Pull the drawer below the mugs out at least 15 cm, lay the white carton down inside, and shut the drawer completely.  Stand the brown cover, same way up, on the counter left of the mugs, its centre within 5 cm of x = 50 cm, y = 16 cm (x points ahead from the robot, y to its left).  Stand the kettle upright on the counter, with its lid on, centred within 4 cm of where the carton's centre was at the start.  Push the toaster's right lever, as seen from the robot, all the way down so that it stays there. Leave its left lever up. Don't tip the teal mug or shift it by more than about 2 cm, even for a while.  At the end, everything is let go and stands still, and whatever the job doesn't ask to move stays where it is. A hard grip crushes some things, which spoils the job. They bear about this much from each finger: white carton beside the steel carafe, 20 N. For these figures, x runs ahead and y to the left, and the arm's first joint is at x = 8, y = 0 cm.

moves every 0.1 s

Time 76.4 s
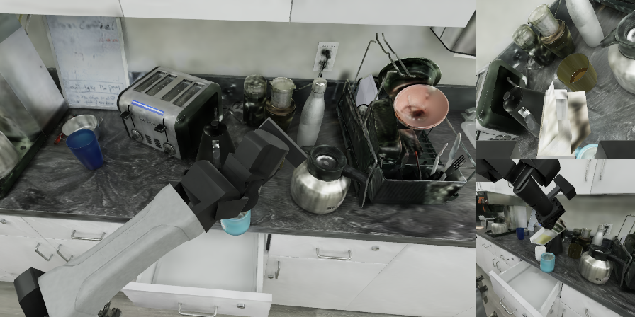C547 R497621353517552584572552453018

R482539461481515517500
R483535464483514515500
R482535462482514515500
R481536461482515515500
R484533467484513514500
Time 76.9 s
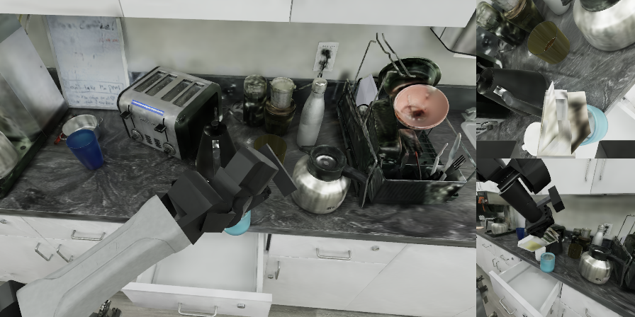C547 R491630341519569570555552434018

R484538465482514515500
R484540465481515515500
R486536470483513513500
R486539469482514514500
R488541470481515514500
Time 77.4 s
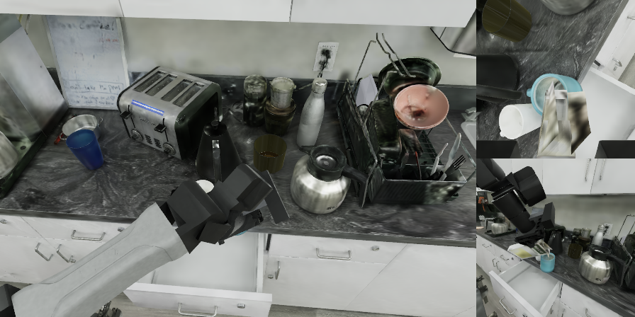C547 R487641333517582555539546420018

R489536474484513512500
R491540475483513513500
R493544476482514513500
R494540479483512512500
R497546482482512513500
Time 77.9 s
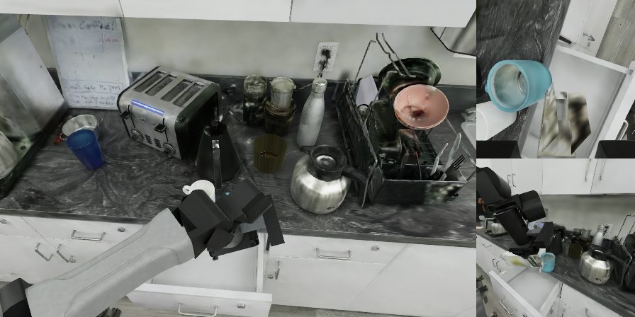C547 R485652327514591540523536410018

R500550486481513513500
R500550487482512512500
R502552490481512512500
R505551492482512511500
R506549495483511510500
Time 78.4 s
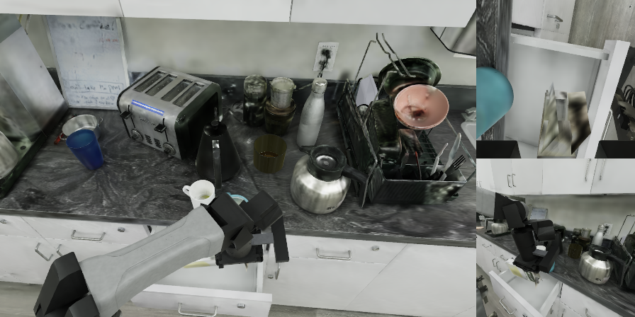C547 R487668325505598521506520402018

R505551496483510509500
R504552497483510509500
R504552497484509508500
R503553498486508507500
R503551500488507505500
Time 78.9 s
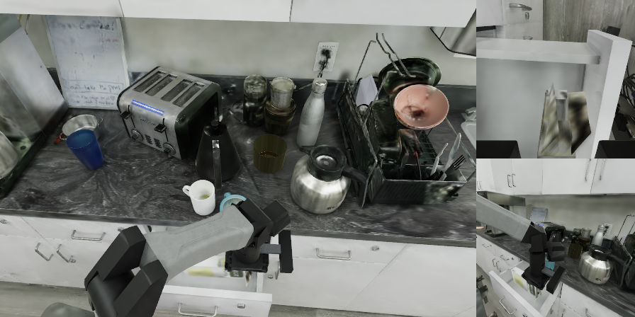C547 R489684325495600506496505400018

R501539500492505503500
R498536500493503502500
R496534500495502502500
R496536501495502502500
R494539500495501502500
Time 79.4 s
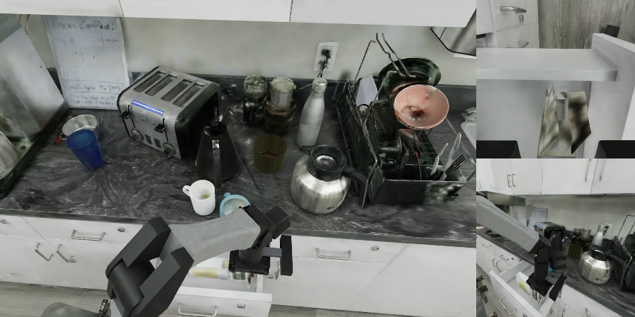C547 R491695328495600502493502400018

R494537500495501502500
R494534499495501502500
R495529499496501502500
R494523496496501502500
R493521494495501502500
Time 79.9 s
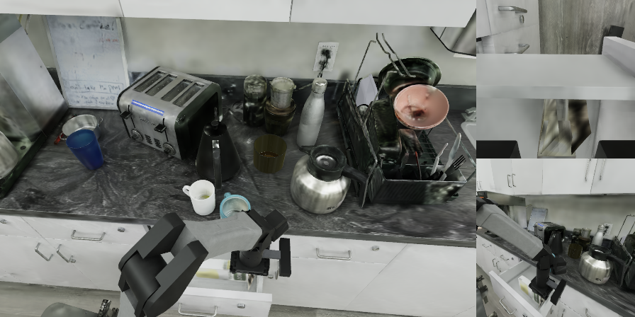C547 R492704331495600502492502400018

R492520494495501502500
R491521494495501503500
R490522493494501503500
R490522492494500503500
R490522492494500503500
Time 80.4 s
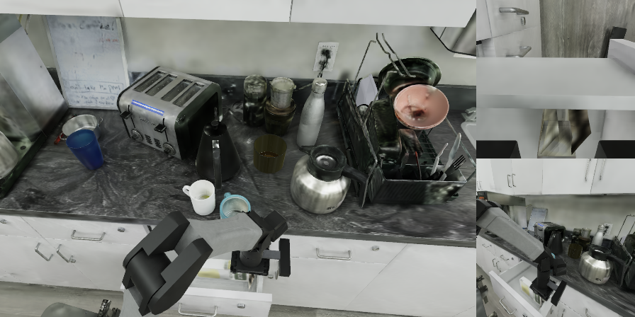C547 R492707332496600503492502400018

R490519492495500503500
R490516491495501503522
R490514490495501503522
R490513490494501504512
R490512490494501504500
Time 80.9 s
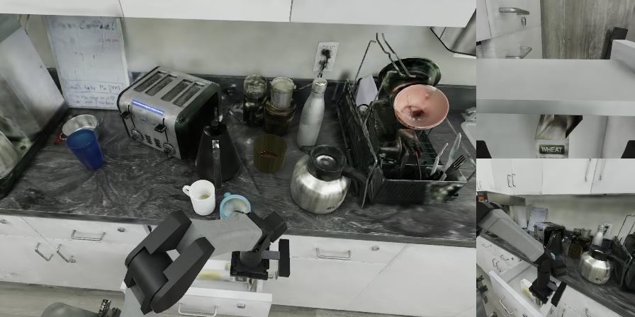C547 R492709332496600503492502400040

R490512490494500504500
R491510490495500503500
R492506492496500502500
R495503495
R498501498
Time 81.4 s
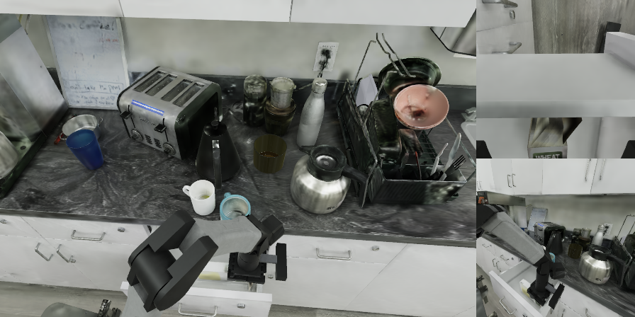C547 R490712330493600499492498400040

hold
hold
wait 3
R500489497
R500479494
R501465492502500500500
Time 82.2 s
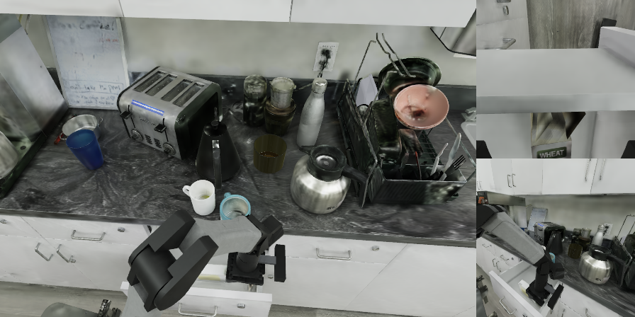C547 R489711329491600496492496400040

R505452492505500498500
R513440496514501495500
R519435498522501494500
R519443493527501493491
R515454486529500494491
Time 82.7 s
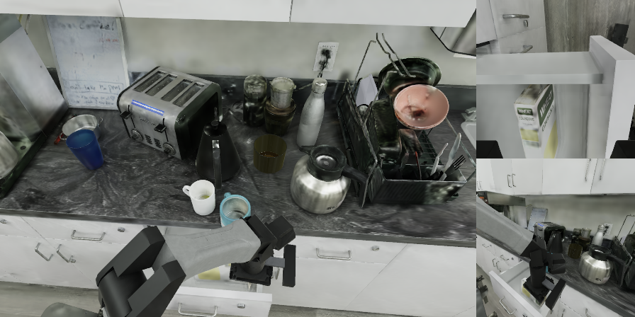C547 R493692324496599513486512402031

R510470476529499494490
R512479472530499492491
R512484483525497491500
R514487483525496489492
R516489482526495487488
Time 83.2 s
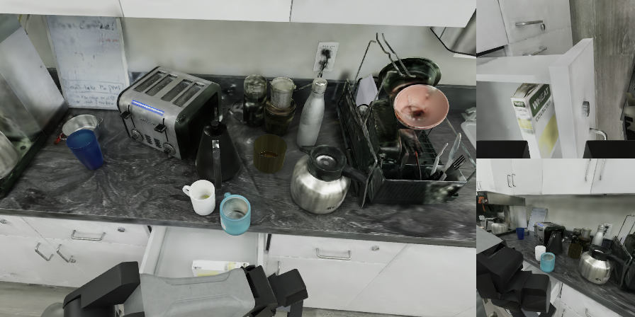C547 R494689311499592539480538409010

R513490481523496488500
R517494478525498487500
R519498480528497485495
R519506487529496485490
R520514492529497485500
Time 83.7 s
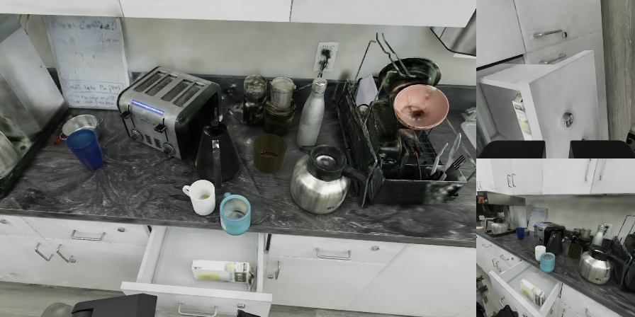C547 R498693299506578562477562425000

R519518504526495486500
R519516510524495485500
R522514514523497485500
R523513515522498485500
R521506517517499486500
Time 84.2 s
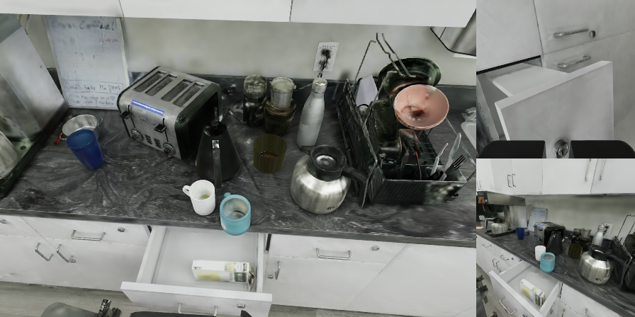C547 R500704303507559580481580443000

R519498518512500487500
R518491520508500488500
R516490522506500490500
R514491527506500492500
R514491533507500493500
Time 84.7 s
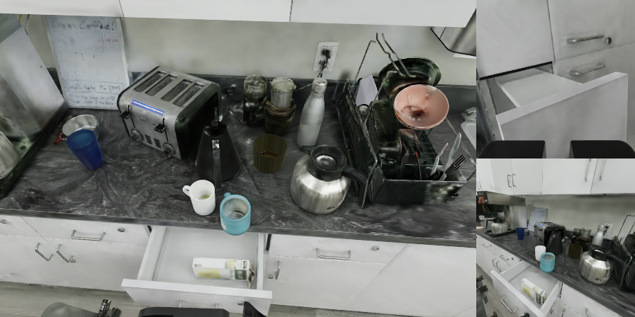C547 R502705309511554584484584448000

R515492542508500492500
R516493548509500492500
R516494542508500492500
R516494542508501493500
R516495542507502493500
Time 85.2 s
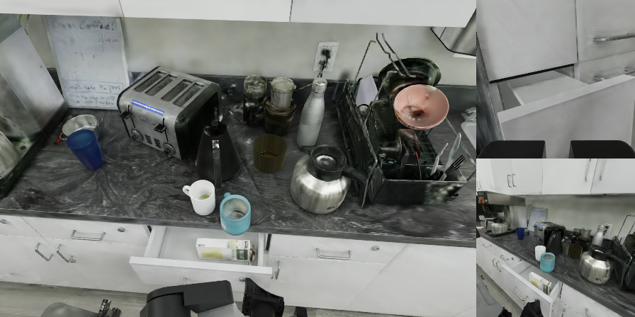C547 R503706325510547588487588454000

R516495537506503494500
R516496541506503493500
R516496544506503493500
R516496539505503494500
R516496540504503494500
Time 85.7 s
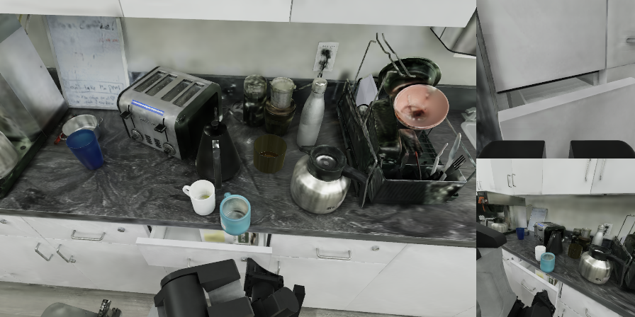C547 R505706340511540591489591461000

R515497539504503494500
R515497534503504495500
R514496530503503495500
R514494527502503495500
R513493525502502495500
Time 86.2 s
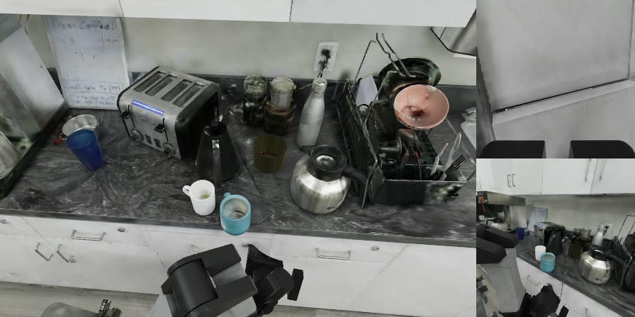C547 R506707350512539591488592462000

R513493525502502495500
R513493525502502494500
R512493520502503494500
R512493514502503494500
R511493501502503494500
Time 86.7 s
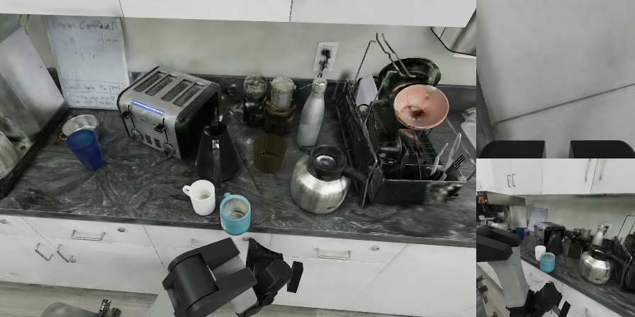C547 R506707355511539591488592462000

R510493493501502494500
R510493488501502494500
R507492485501501494500
R507490484502501494500
R506487487502500493500
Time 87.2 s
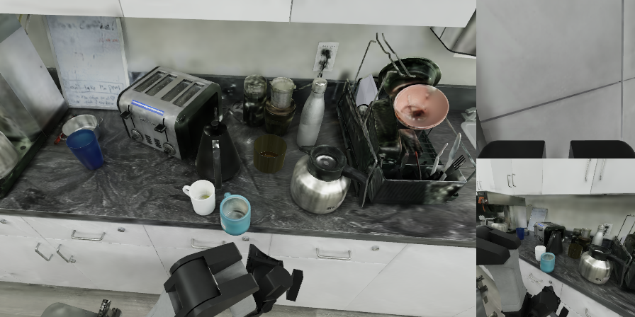C547 R507710351514541590485591461000

R505484490503498493500
R505482492504498492500
R505481492504497492500
R505482491504498493500
R506481494504497493500
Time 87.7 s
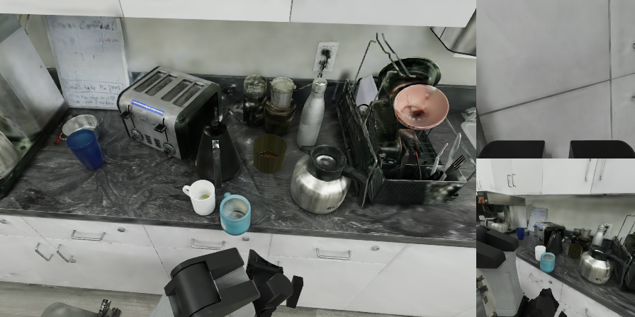C547 R506710346515541590485591461000

R505481497504497493500
R505482500503497493500
R504483501503498494500
R504483500503498494500
R504484501503498494500
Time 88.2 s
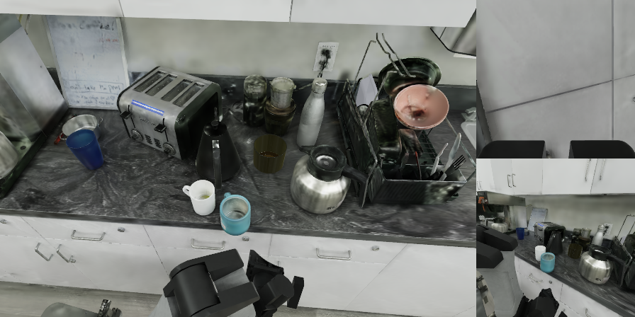C547 R507709346515540590488591461000

R504486501503498495500
R503491500502499497500
R502497499
R502499500
hold
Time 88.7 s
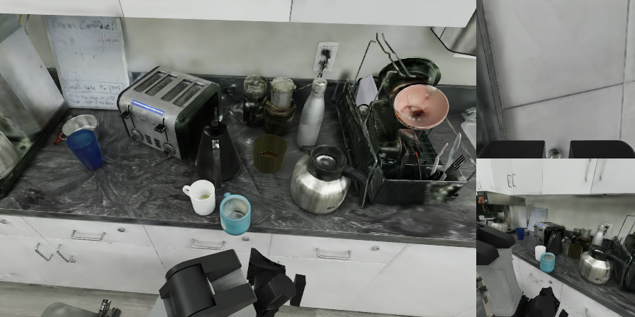C547 R507706346515538591491592463000

hold
hold
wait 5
R506489487496500492500
R511478473492501485500
R515468467488501479514
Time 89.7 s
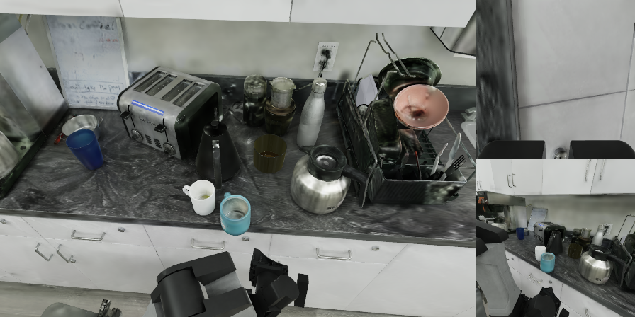C547 R511700342519538591501592461000

R515467467486501478506
R510474482483500480508
R507479494481501484500
R508476510480501484514
R511469521480501483507
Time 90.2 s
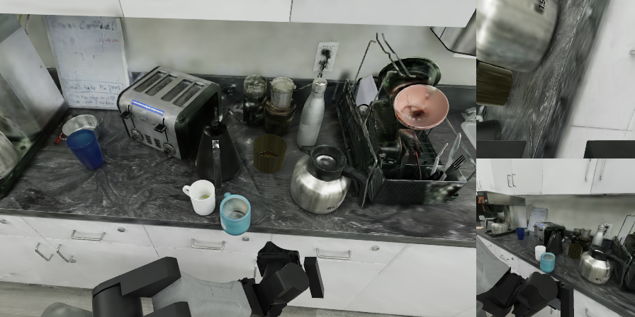C547 R518681340533541585530581449014

R512465529480501482514
R513466532480502482508
R510474533479503483511
R508481533478504483500
R504490531478505484507
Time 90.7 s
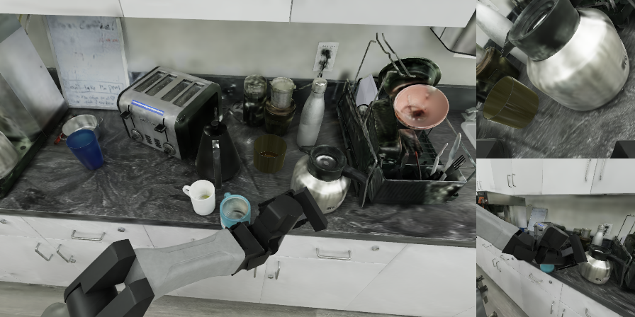C547 R522661357542543580552561440032

R503498528479505485500
R504508520481505489500
R503518521480505490500
R502522524479505490500
R500521524481505490500
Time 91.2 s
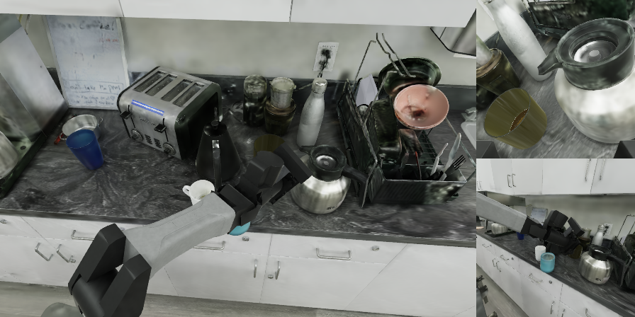C547 R521653374553544573564536432034

R496518528482504489500
R497517526482504488500
R500517525483504488500
R502519514485504492500
R502520509486504493500
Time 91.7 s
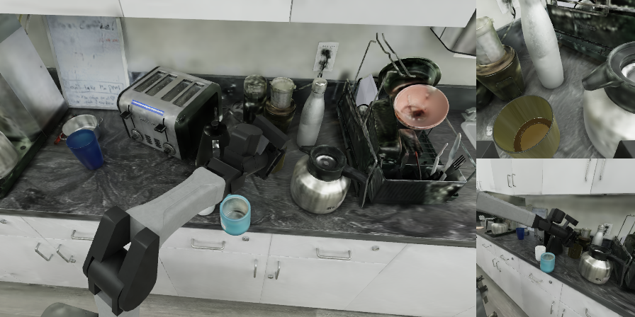C547 R518652388560542568569517429034

R502521507487504494500
R502519509487504495500
R500519509488503496500
R498519508489502497500
R498520505490502497500
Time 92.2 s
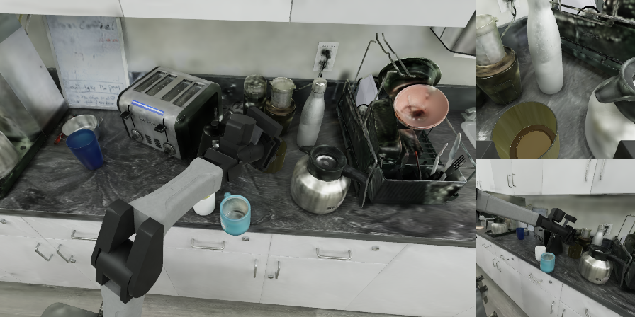C547 R518651392564541565569507427034

R499521504490502498500
R499521504490502498500
R499520505490502498500
R499520504491502499500
R499520501492501500500
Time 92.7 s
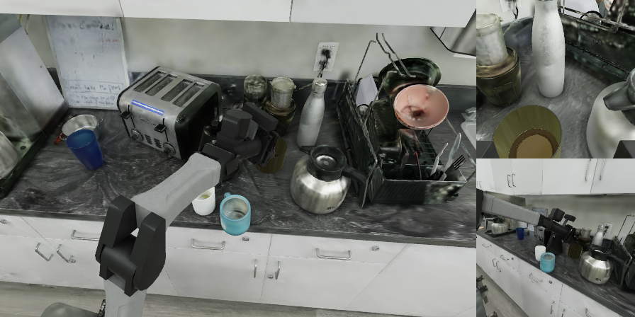C547 R518651395566540563568501427034

R499521498492501501500
R500521497492502501500
R500521497493502502500
R499521498493501502500
R498520498494501502500
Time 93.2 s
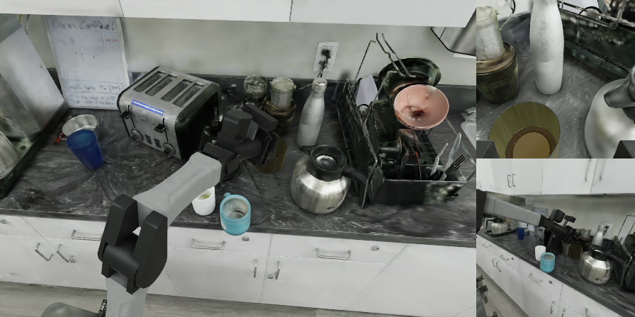C547 R518654395567543561568499426034

R498514498496500501500
R499505499
hold
hold
hold
R510505508501501500500
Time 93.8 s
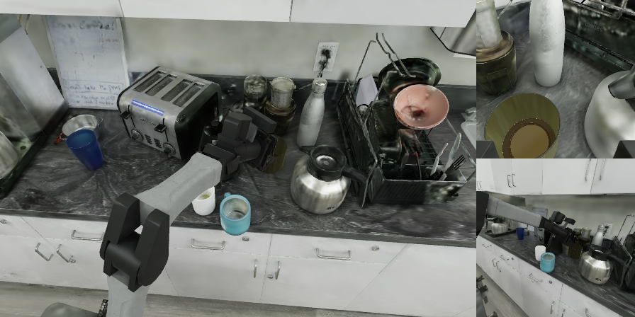C547 R518656395567545559568497427034

R520510517502502499500
R527515523502503499500
R528519523502503499500
R527518518503503499500
R527514514504503498500
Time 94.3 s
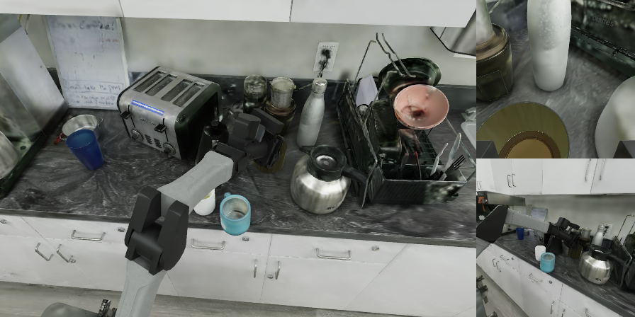C547 R525665403567545558567497426034

R526511514505503497500
R525513516506502497500
R519510511504502498466
R513506506503501499466
R508508501500501500480
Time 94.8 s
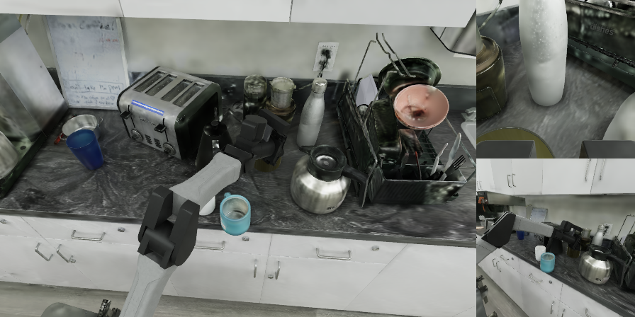C547 R530666408570540560565499424006

R506510499499501501494
R506510499499501501494
R506510498499501501494
R505488497
R504466497
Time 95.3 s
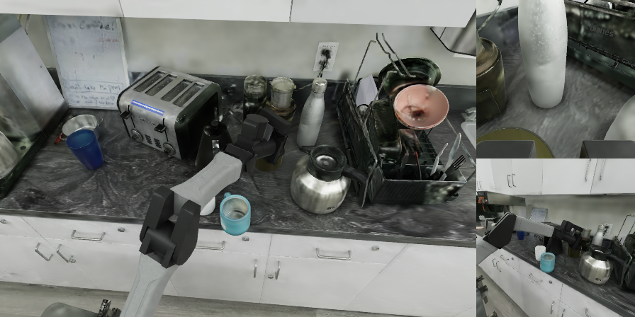C547 R531666409570540559565499424006

R503467497
R500470496
R497481497
R496488497
R497485499
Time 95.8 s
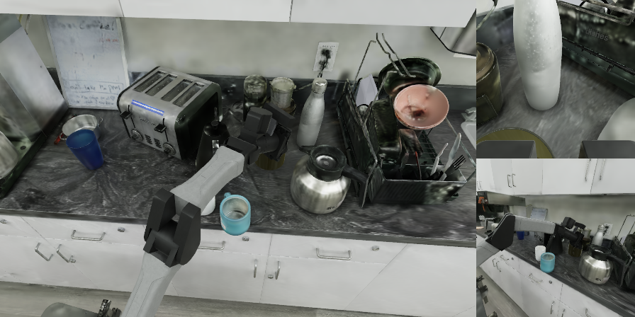C547 R532662408570543557564497423006

R498482501503499498494
R498482501504499498494
R498482501504499498494
R498482501504499498494
R499482502504499498494
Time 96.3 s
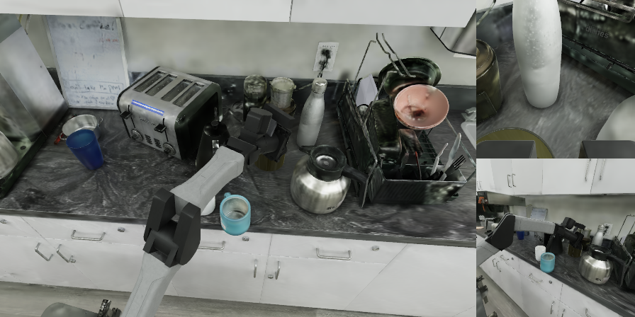C547 R532663407570544557564497424006

R499481502504499498494
R499484503504499498494
R500490503
R500497502
R500504501
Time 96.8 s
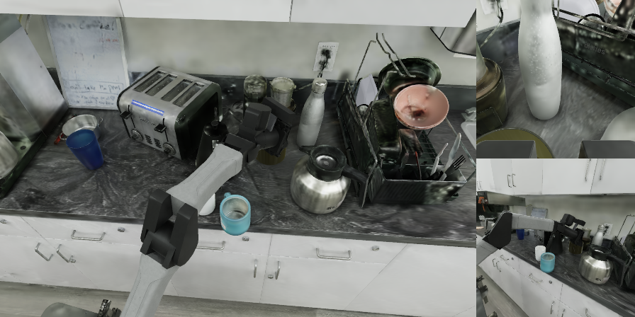C547 R532656408570539559565499424006

R499508500
R500506500
R500505500
R500504500
R500504500
R500504499
R500504499
R500504500
R491486487
R483468474499498501494
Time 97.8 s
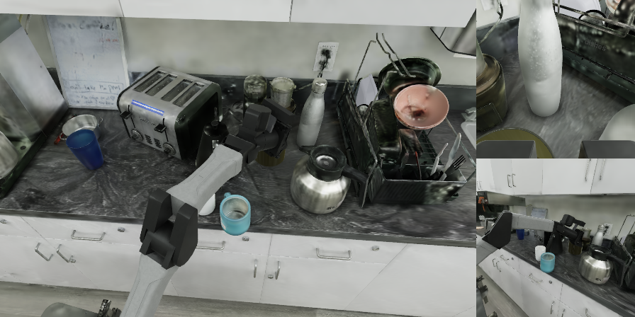C547 R532658407570540559565499424006

R475450463499497500494
R473428461502496498494
R481438473504497497494
R480446473503497499494
R477461469499496501494
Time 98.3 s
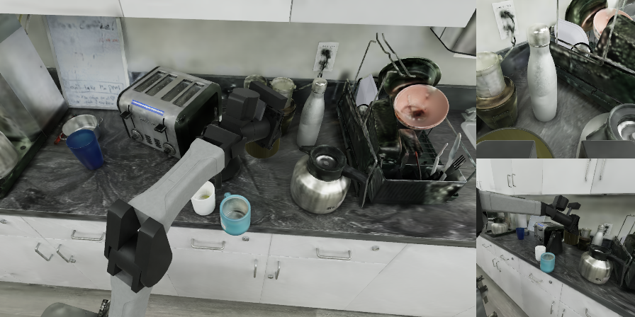C547 R523633395569536563568500426006

R466473463495496503494
R459471459495496503494
R455472464496497502494
R454477472498498502494
R454486478497498502494
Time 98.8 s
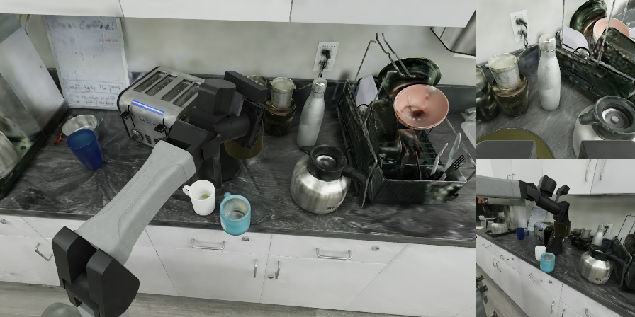C547 R508619382565536567572500430006

R468500484496500502494
R470508485496502503494
R468511485496504503494
R460509484497504503494
R468503488499503502494
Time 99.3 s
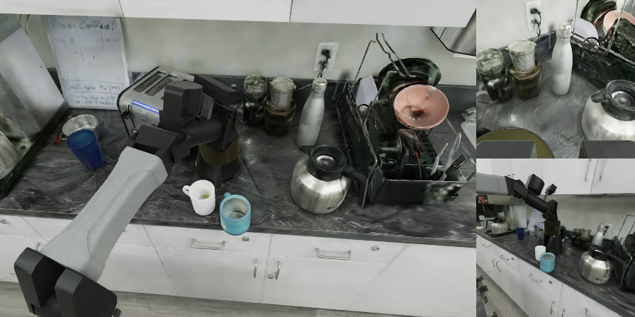C547 R492620378563540567574497432006

R469501489501504501494
R469505489501506501494
R464510489500506501494
R471507493501505501494
R472507494501505501494
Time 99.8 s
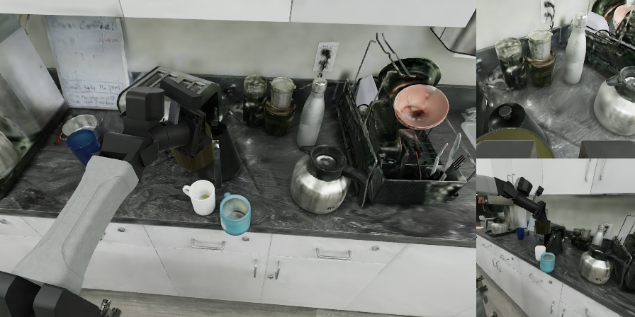C547 R477622376562541567574497433006

R472509492502507501494
R467512491501508500494
R473509493502506500494
R474509494502506500494
R475511492502507501494
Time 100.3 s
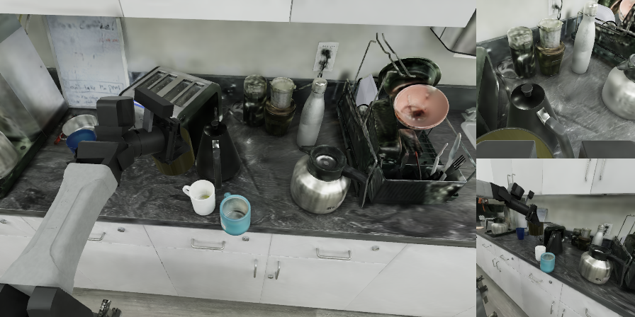C547 R464627375563541566573496432006

R470513492503508500494
R475510494503507500494
R476514494502507500494
R478517494503508500494
R474523494502509500494
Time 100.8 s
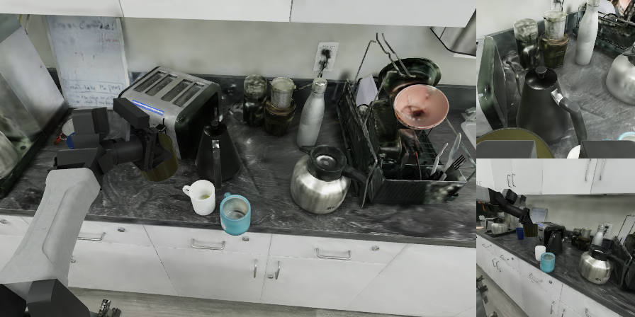C547 R453632374565540564571496430006

R479520496502507500494
R480522498502507500494
R483531498501508500494
R480540499500509499494
R483534501500507500494
